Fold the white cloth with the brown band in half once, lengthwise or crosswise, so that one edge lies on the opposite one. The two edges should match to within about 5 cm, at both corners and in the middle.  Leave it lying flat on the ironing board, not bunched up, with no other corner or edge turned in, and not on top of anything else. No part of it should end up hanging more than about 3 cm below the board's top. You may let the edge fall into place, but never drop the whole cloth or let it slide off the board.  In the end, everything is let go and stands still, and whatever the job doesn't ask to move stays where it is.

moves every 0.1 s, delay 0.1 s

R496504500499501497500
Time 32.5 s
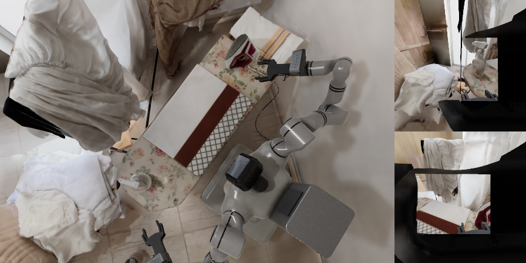C582 R562793357420557517521501598062e635784309 L445822189456555571584498554062e517806155

R492509500497503493500
R483517499495505486500
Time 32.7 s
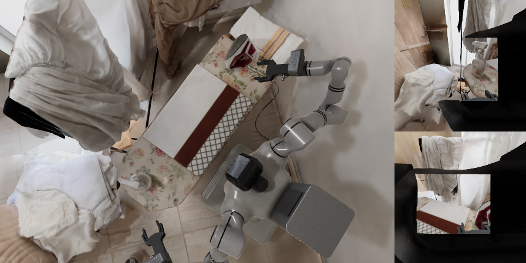C582 R561794357422561517523502597062e635783311 L445822189456555571584498554062e517806155

R477524498493507481500
R472526497493508478494
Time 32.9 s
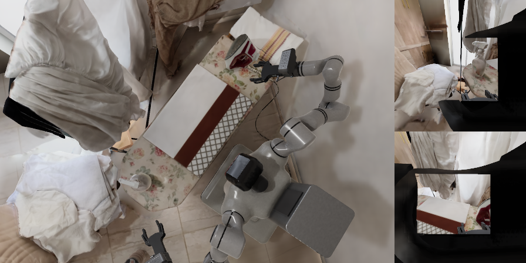C582 R556800356433572517530506595062e634779316 L445822189456555571584498554062e517806155

R470526497493508477494
R470524499493507477493
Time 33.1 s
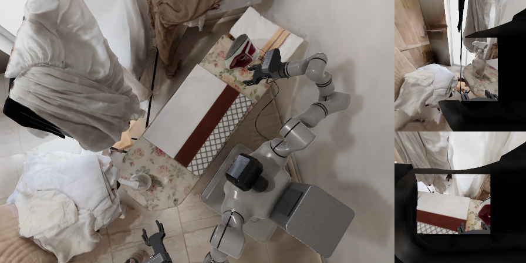C582 R548808354451586514540508591057e627769329 L445822189456555571584498554062e517806155

R470523501493507477500
R470522505494507477495
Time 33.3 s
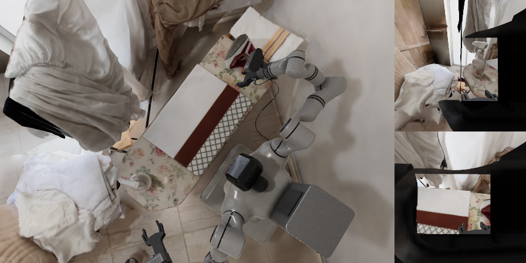C582 R543815354468594510548507588054e615760340 L445822189456555571584498554062e517806155

R469522507494507478500
R471519509494506481495
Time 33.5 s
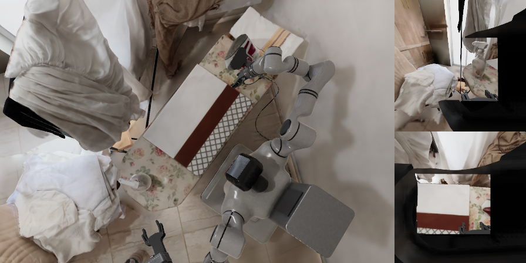C582 R539819355481598507553504585052e604757345 L445822189456555571584498554062e517806155

R475519508493505484500
R483514505495503489500
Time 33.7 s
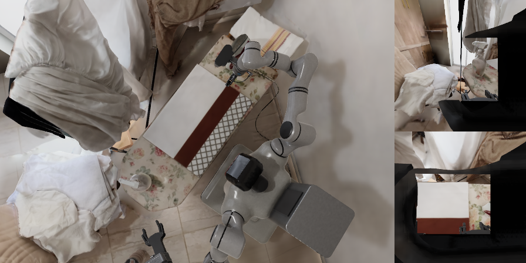C582 R534824358496600502558501582049e587756347 L445822189456555571584498554062e517806155

R489509502497502493500
R495505501499501497500
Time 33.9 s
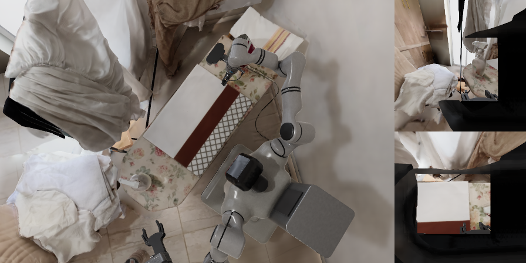C582 R533825358499600500559500581048e583756347 L445822189456555571584498554062e517806155

R497502500
hold
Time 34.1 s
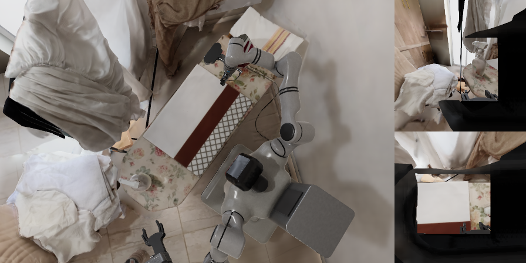C582 R532826358500600500559500581048e581756347 L445822189456555571584498554062e517806155

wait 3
R499509500
R499517500
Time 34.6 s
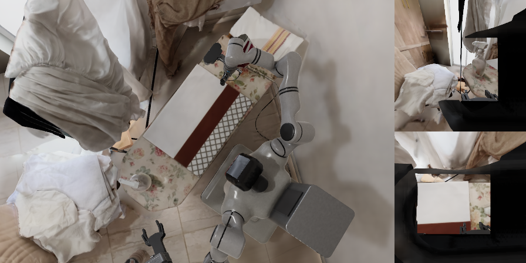C582 R532827359500600501559500581048e581757347 L445822189456555571584498554062e517806155

R500527499
R499532499
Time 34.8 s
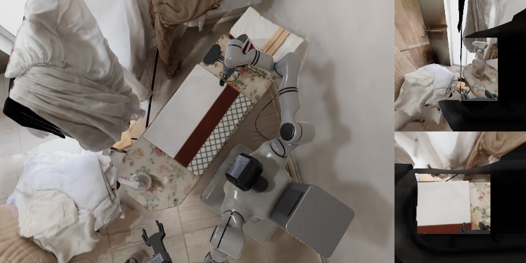C582 R532832359500600501559500581048e581760347 L445822189456555571584498554062e517806155

R499529499
R500523499
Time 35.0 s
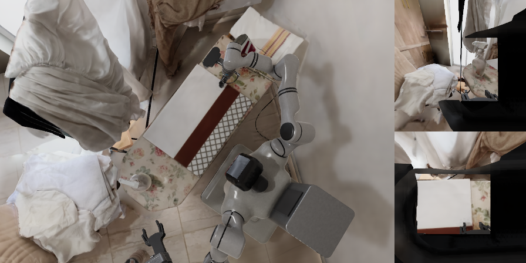C582 R531838359500600500559500581048e581763346 L445822189456555571584498554062e517806155

R500515499
R501510499
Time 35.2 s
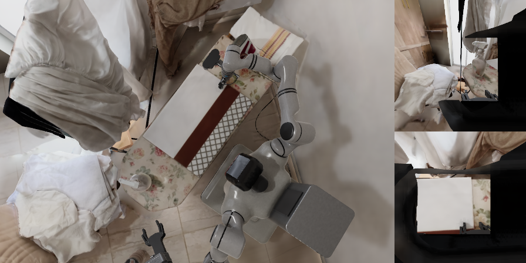C582 R531842358500600500559500581048e582765346 L445822189456555571584498554062e517806155

R500505500500500500460
R501502500500500500460
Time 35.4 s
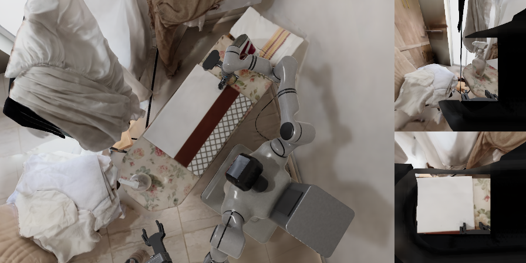C582 R531842358499600500559500581035e582766346 L445822189456555571584498554062e517806155

R502501501500500499466
R501501499499500499485
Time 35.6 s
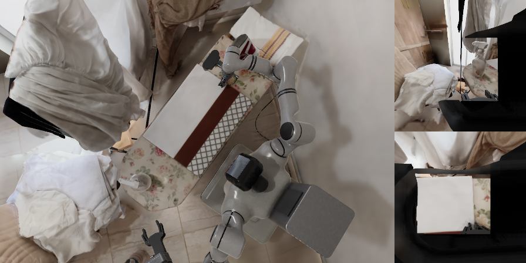C582 R531843359500600501559500581009e581766346 L445822189456555571584498554062e517806155

R501500499499500500492
R501500499500500500492
